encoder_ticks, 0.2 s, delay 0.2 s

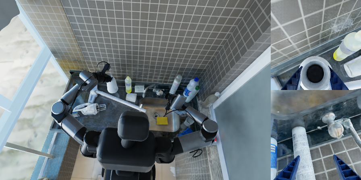R joints -83 -95 83 -118 123 -45 -8, 498 -312 357, 66 2 -75, 22 95 21, 61. L joints -78 78 -53 -93 -93 -55 -104, 566 219 460, 65 -30 -70, -42 -91 0, 42. Camera -152 -47 1468, 52 3 -86, 8 -100 1
1105,966,2993,701,3446,1533,1958,61,1156,2931,1448,987,995,1422,865,42

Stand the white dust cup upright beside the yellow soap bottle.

1105,966,2993,701,3446,1533,1958,62,1185,2893,1396,1006,944,1504,849,30
